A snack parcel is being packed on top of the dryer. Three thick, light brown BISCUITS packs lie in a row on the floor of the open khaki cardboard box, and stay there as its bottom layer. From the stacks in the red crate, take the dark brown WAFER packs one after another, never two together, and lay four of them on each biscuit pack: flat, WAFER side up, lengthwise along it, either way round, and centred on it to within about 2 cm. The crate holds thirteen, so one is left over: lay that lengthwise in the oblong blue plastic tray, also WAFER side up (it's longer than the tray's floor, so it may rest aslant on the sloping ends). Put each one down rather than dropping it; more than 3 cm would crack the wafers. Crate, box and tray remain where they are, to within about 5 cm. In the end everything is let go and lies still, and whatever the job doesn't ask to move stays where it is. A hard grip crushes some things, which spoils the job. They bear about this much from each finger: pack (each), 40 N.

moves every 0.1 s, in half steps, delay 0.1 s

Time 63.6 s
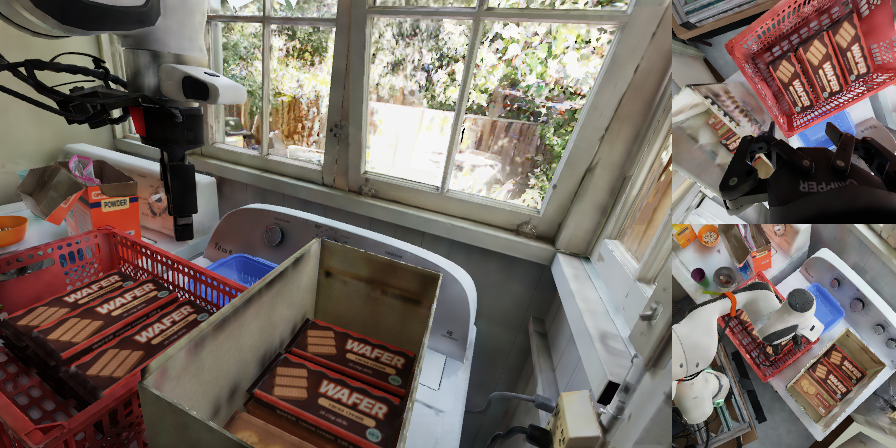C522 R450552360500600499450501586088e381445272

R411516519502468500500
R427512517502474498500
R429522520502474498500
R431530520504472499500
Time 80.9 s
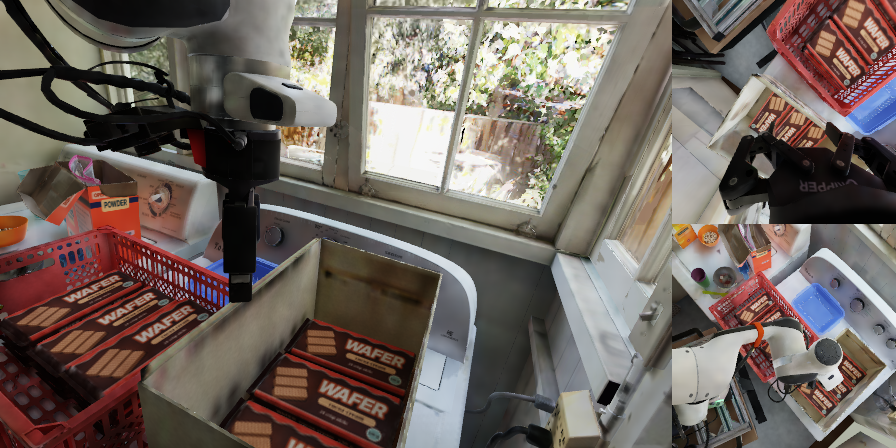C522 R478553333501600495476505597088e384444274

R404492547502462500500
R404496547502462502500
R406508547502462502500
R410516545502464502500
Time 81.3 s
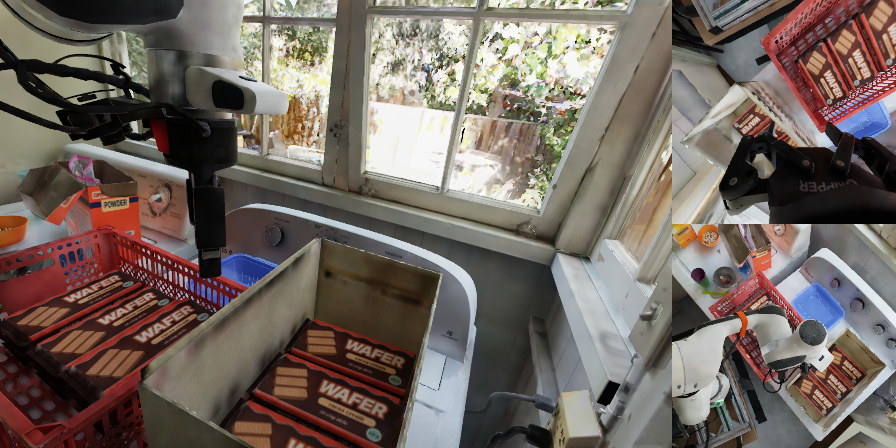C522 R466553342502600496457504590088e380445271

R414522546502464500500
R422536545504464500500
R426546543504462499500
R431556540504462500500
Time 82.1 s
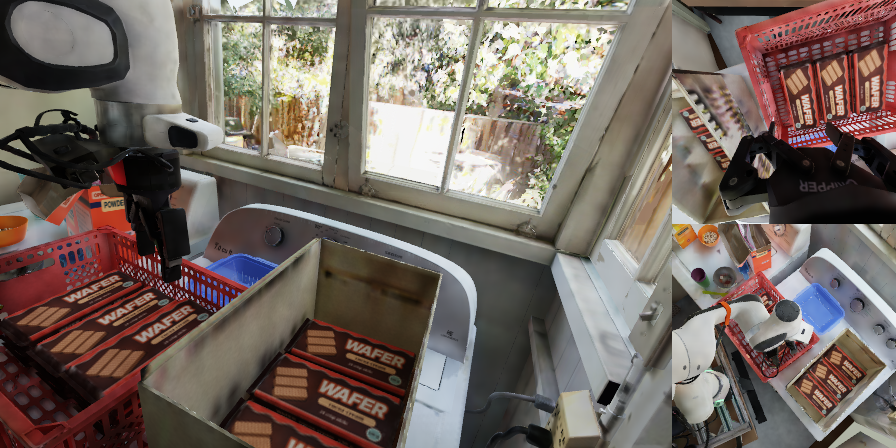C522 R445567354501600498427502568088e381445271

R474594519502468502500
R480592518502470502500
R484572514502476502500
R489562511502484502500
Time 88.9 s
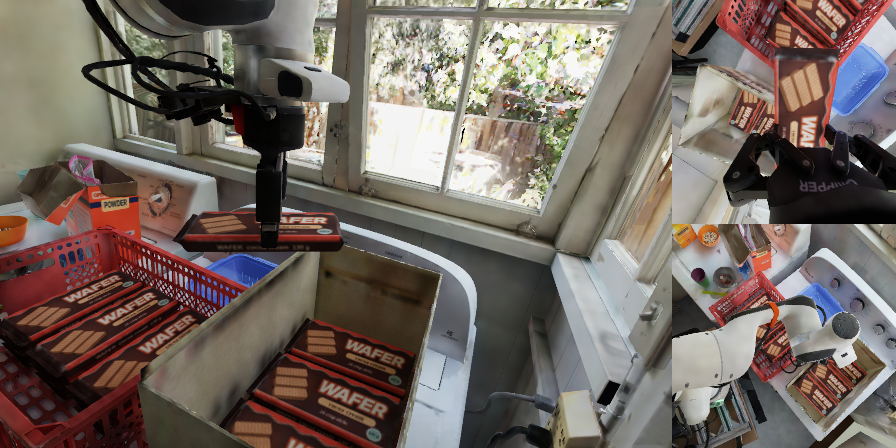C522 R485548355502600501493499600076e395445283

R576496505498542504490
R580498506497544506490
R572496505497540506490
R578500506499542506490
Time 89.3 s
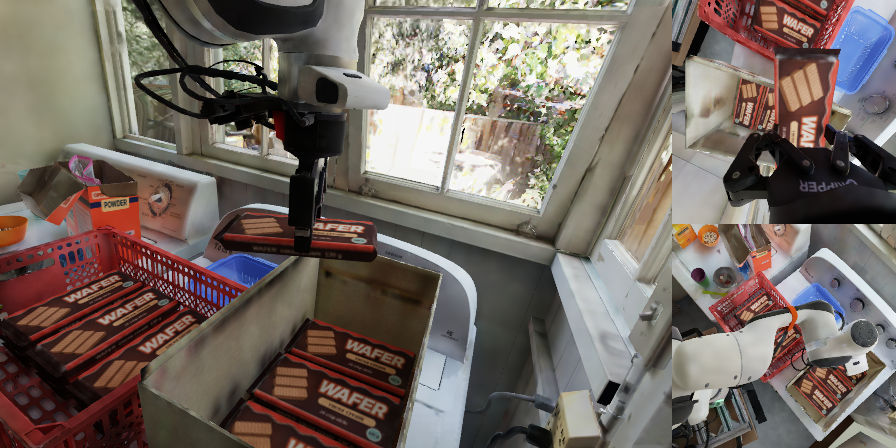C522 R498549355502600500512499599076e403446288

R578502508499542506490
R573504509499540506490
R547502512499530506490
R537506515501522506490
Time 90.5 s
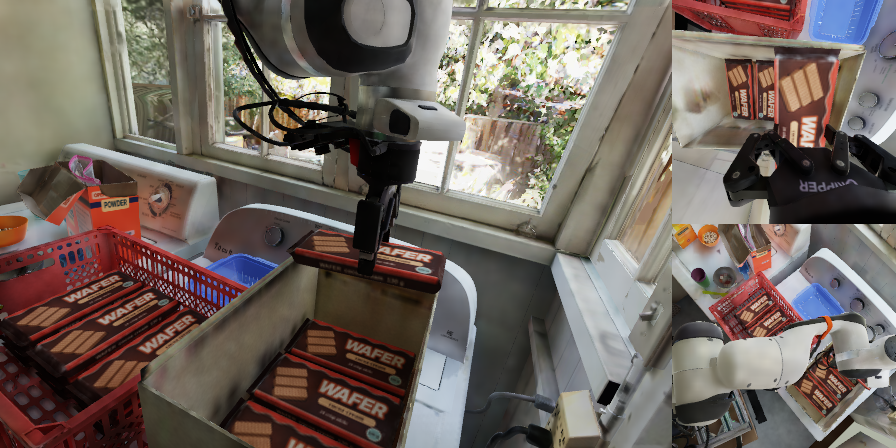C522 R519554354502600498536501593076e418453297

R492510515503508504490
R492504515505508505490
R494498517506508503490
R494494517506508503490
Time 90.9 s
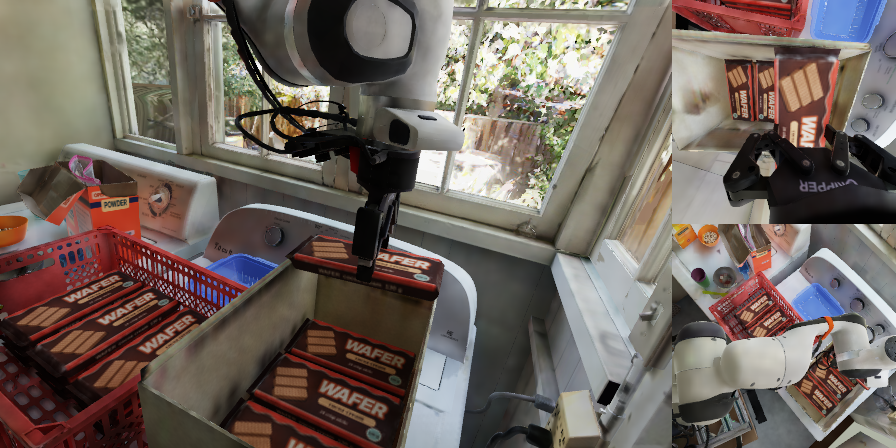C522 R519557353501600497537502593076e419453298

R494492517506508503490
R492492517506506503490
R492494515506506503490
R492494513504506502490
R493496509
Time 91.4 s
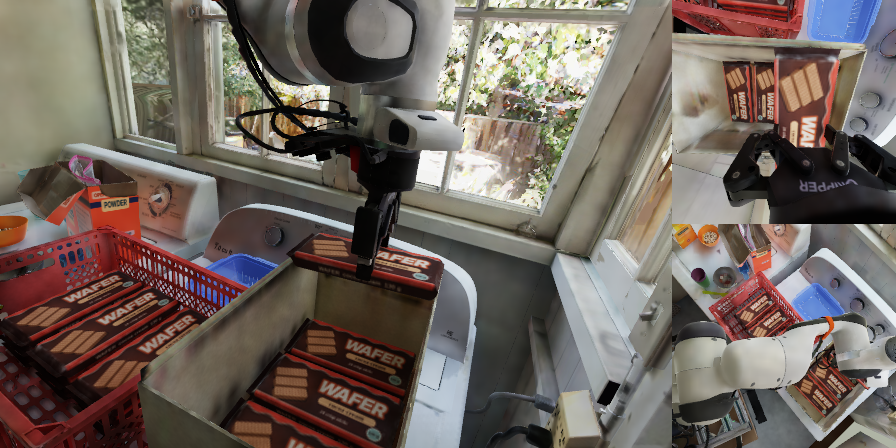C522 R519556354501600499538501592076e419453298

R493496507
R494498503
R496498500
R498500498
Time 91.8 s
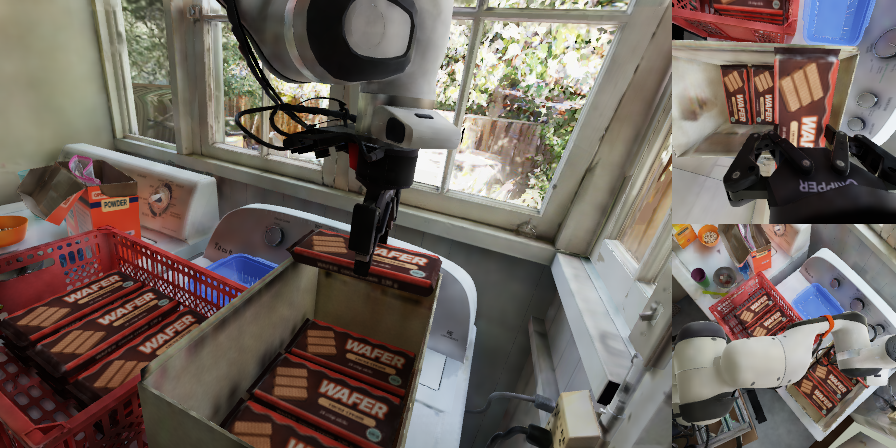C522 R519556356500600500540500592076e419453298

R499500496
R499500496
hold
hold
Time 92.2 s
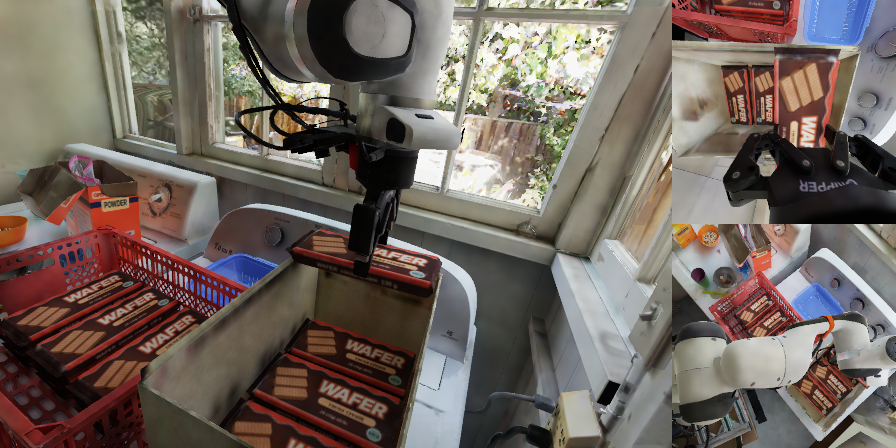C522 R519556356500600500540500592076e419453298

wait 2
R500512502
R500526504
R501556504
R505584507
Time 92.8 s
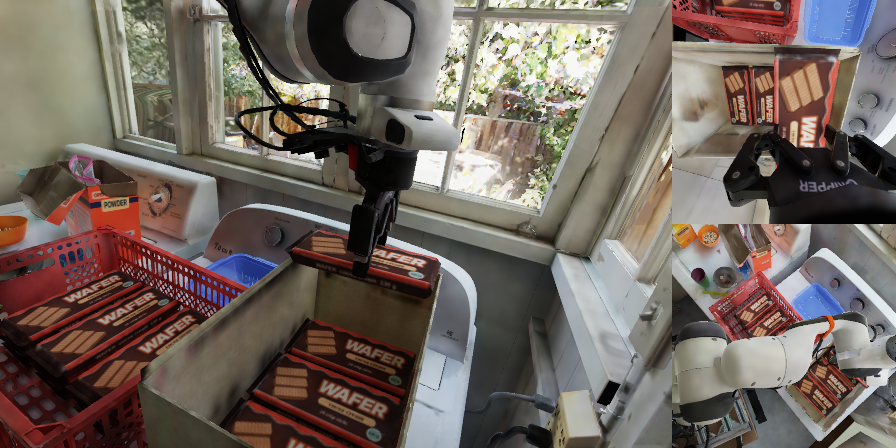C522 R518557356499600499540501592076e420454299

R507580505
R505588505
R505592505
R503584504
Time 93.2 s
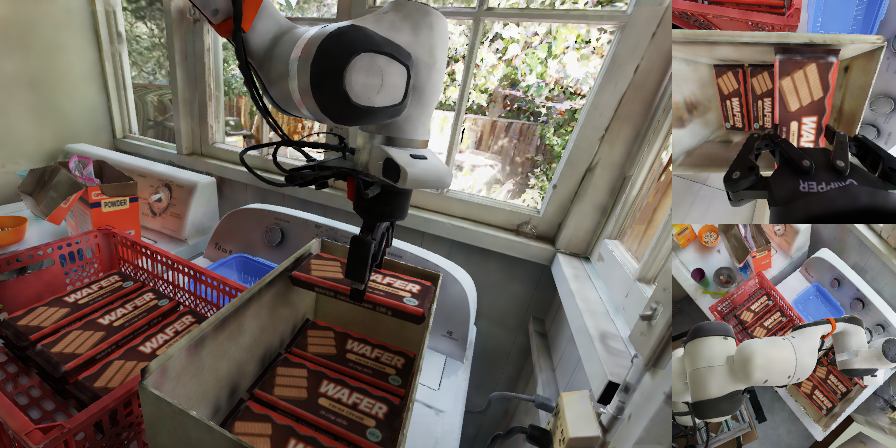C522 R519568356498600498540502592076e424457301

R503590506
R505594511
R504588513
R504588513
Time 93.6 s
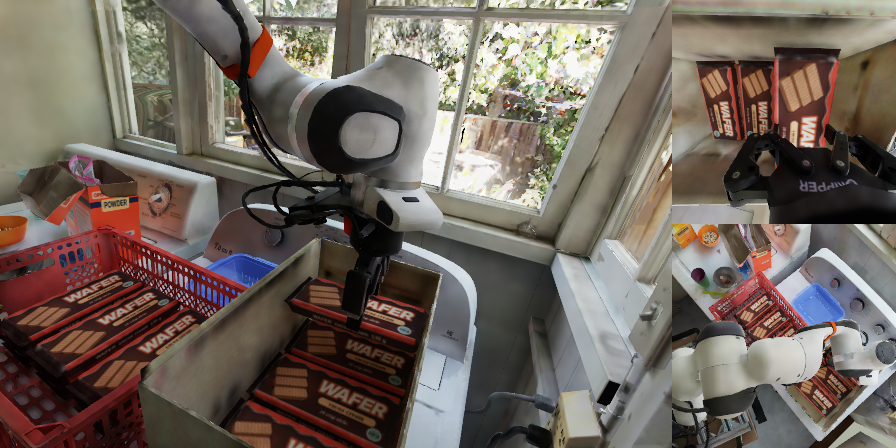C522 R519581357498600498540502591076e428460304

R503588512
R501576508
R500564504
R498544502
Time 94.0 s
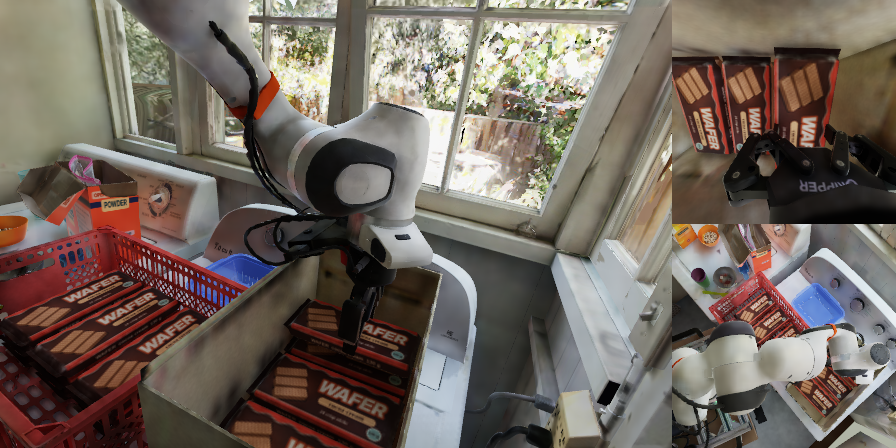C522 R519593358498600498541502591076e432465308

R496528500
R496516500
R496512500
R496512500
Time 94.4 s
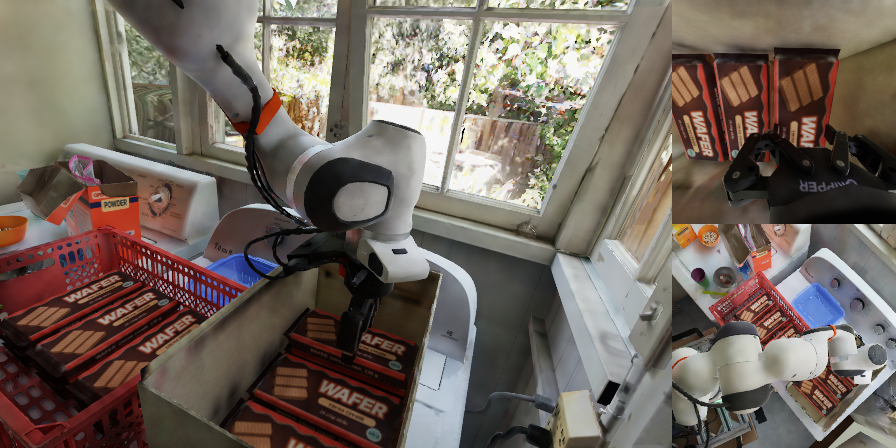C522 R519596358498600499541502591076e434466309

R496512500
R496512500
R496514500
R494512497502498496514
R494510497502498498512
R493486495500496498512
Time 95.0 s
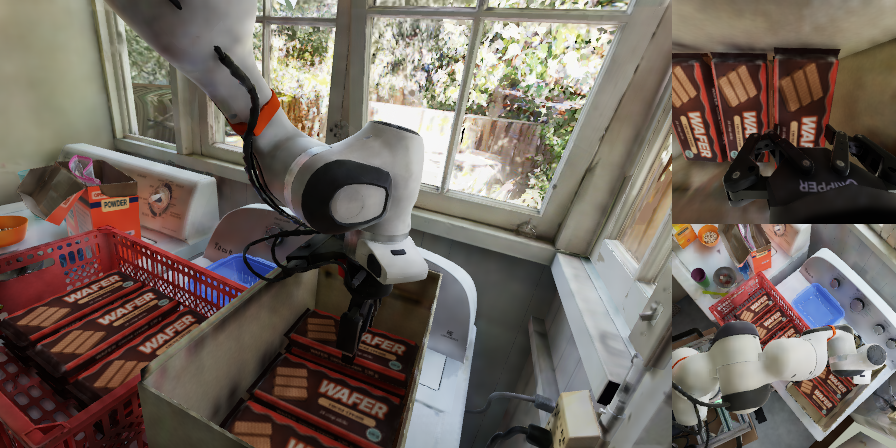C522 R519597358499600499541501591079e434466309

R493462493500496500506
R487412488
R480370479
R460340481
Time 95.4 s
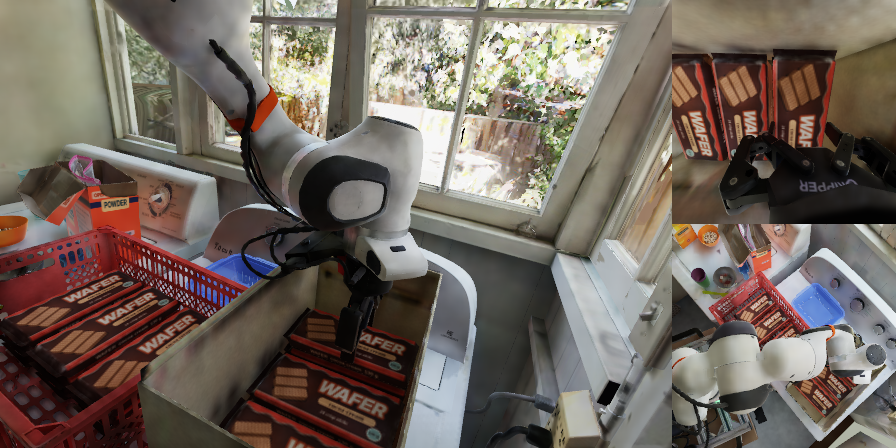C522 R519593359500600500541500591088e432464308

R443326485
R445372485
R425386491496482500500
R406398495494472499500
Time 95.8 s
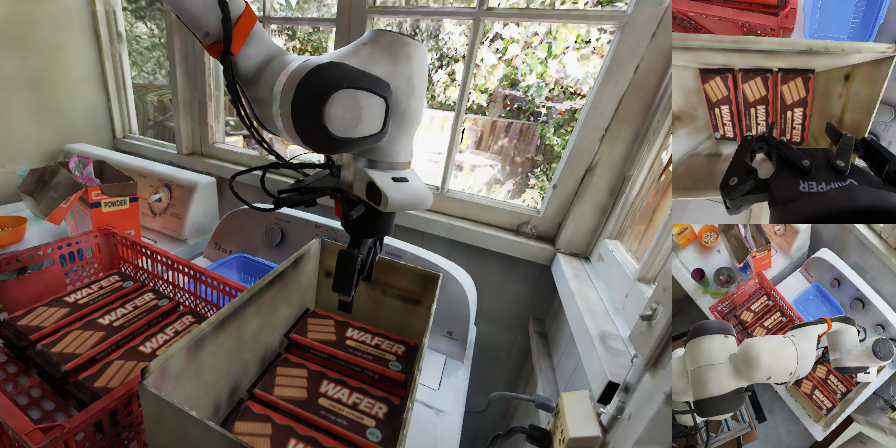C522 R515571360500600502539498592088e422456301

R398414498494464501500
R393422499494462499500
R396432495494462499500
R419452488494470499500
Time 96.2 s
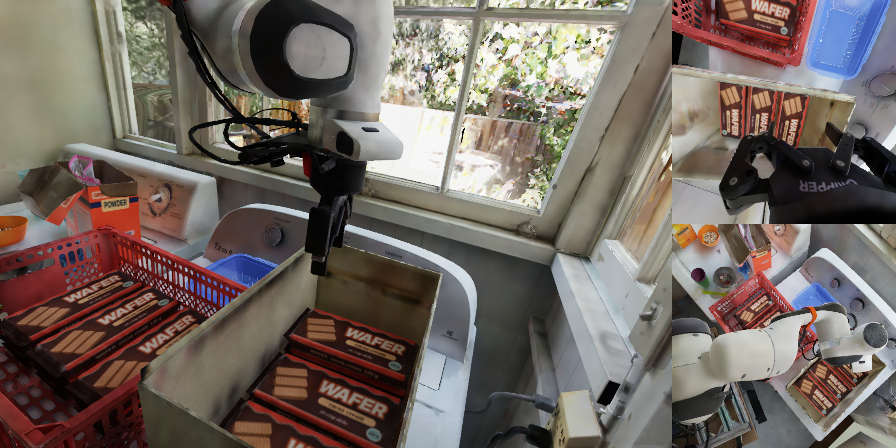C522 R502560363499600502525498597088e412450296

R421460486494470499500
R419466488494468499500
R410466493494464497500
R422470492494470497500
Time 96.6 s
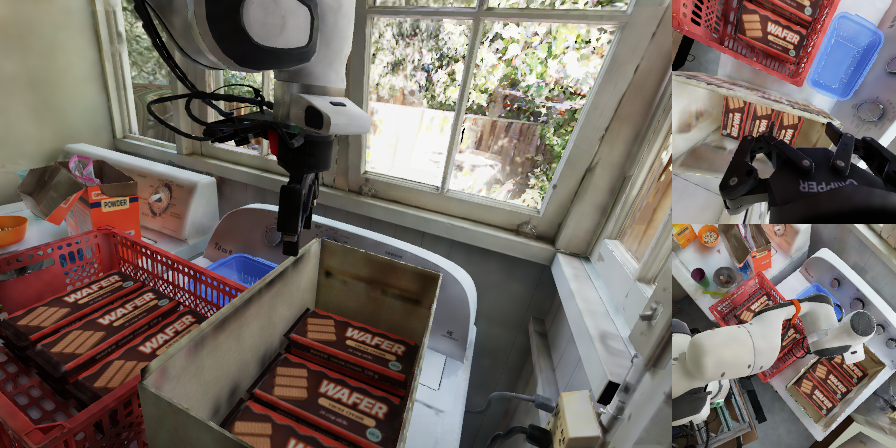C522 R491555365499600502510498599088e404447292

R418472494494468497500
R414474492494468497500
R408476495494464497500
R423478491494470497500
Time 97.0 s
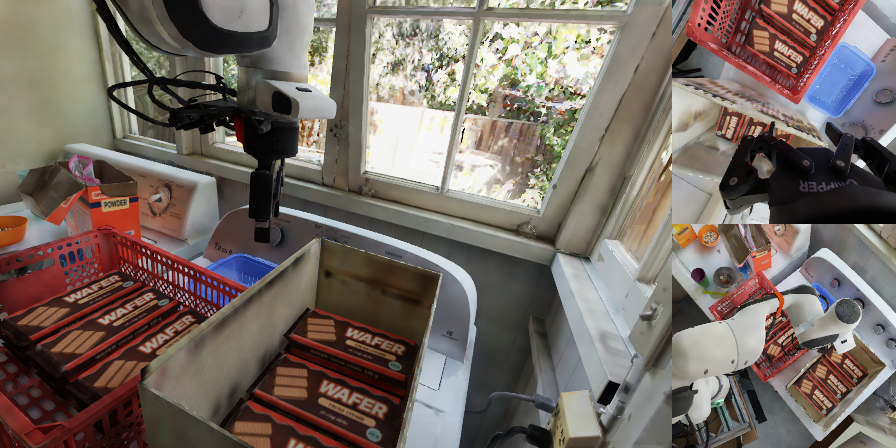C522 R478553368499600502495498600088e398446288

R420480492494470497500
R418482492496468498500
R410484495496466498500
R424486495496472498500
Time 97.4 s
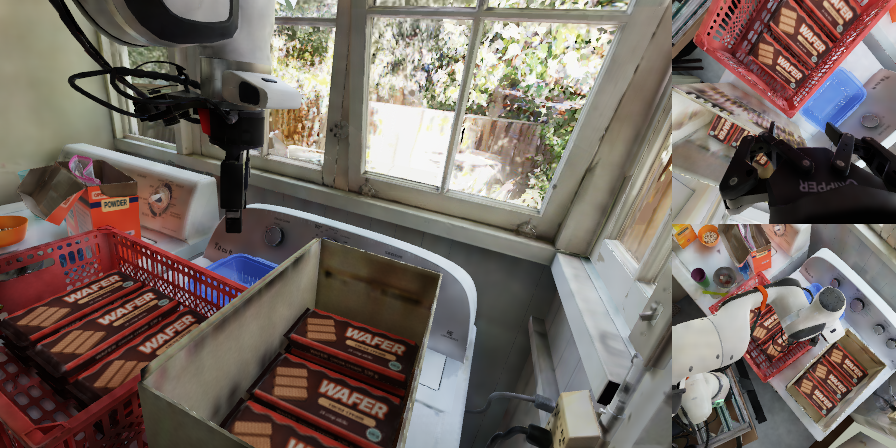C522 R466552370499600501481498598088e393445284

R422486496496470498500
R420488498498468498500
R411490501498466498500
R426490499498472498500
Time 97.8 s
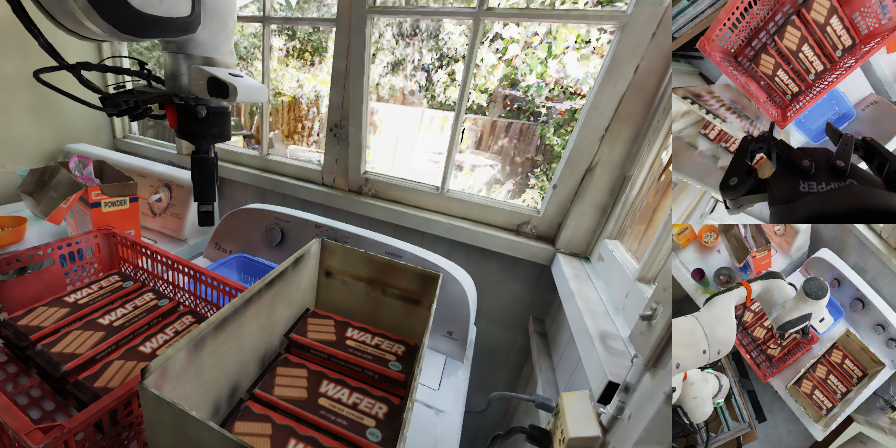C522 R455551373499600500467499594088e388444281

R421492500498472498500
R419496502500470500500
R410500507500466500500
R427498505500472500500
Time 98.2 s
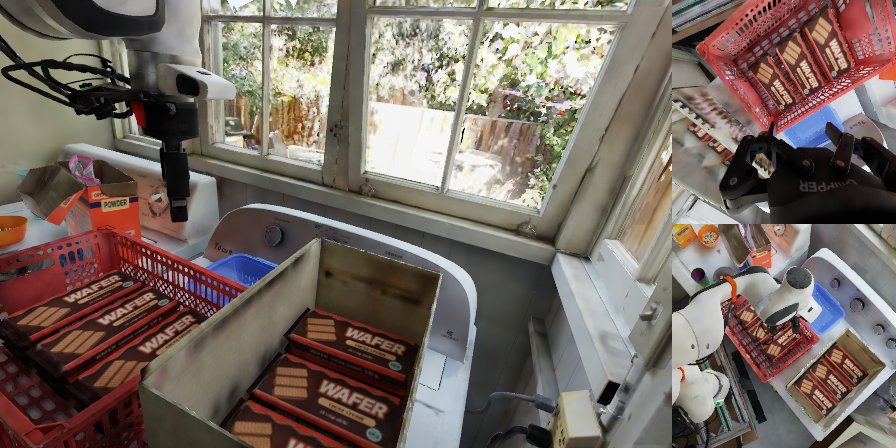C522 R442552375499600499453500588088e385444278

R425502507502470498500
R424504509502468498500
R416510512502466498500
R433506508502472498500
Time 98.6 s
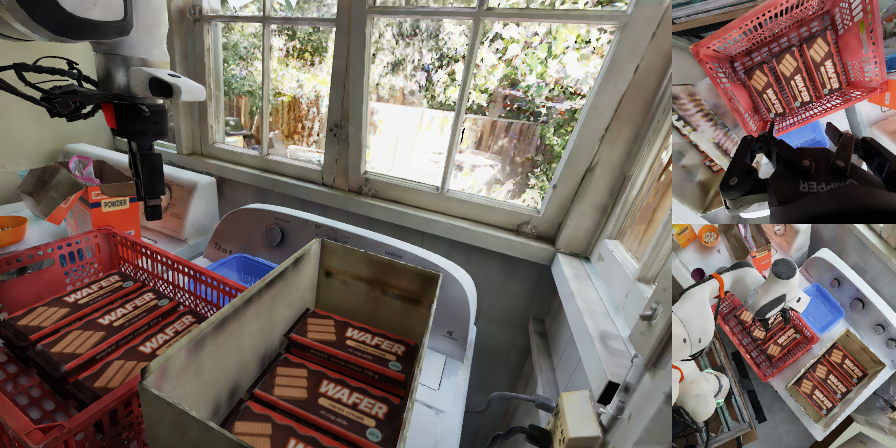C522 R430554377499600499441501580088e383444276

R432512510502472498500
R430518512504470499500
R422526515504466499500
R436520510502472498500
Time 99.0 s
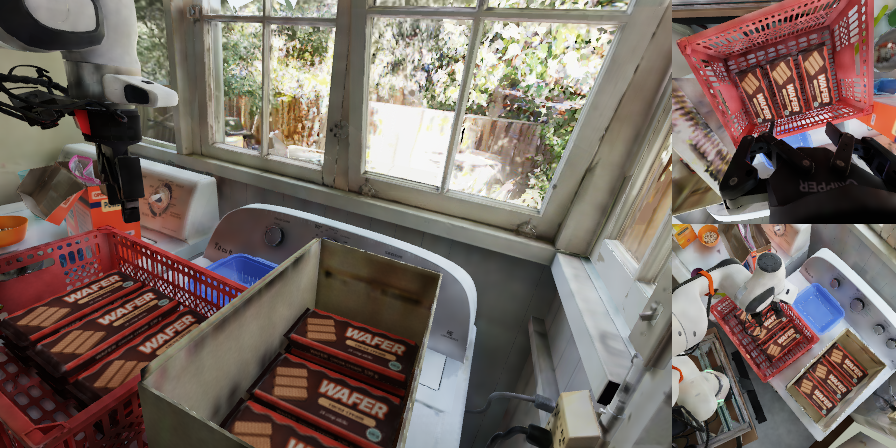C522 R419558379500600499430501571088e382444276

R438528511502472500500
R440538515502470500500
R435550518502466500500
R446544516502472500500
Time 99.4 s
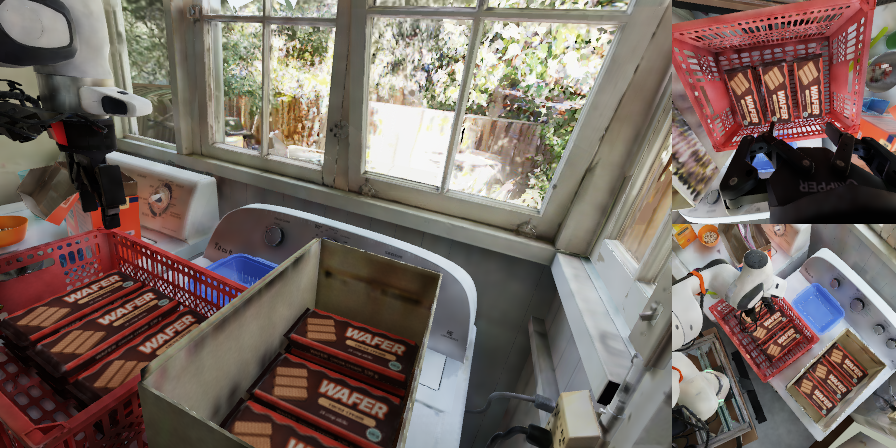C522 R409563380500600499420501560088e382444277

R450552516500474500500
R454560516500476500500
R454570516502476500500
R464560514500480500500
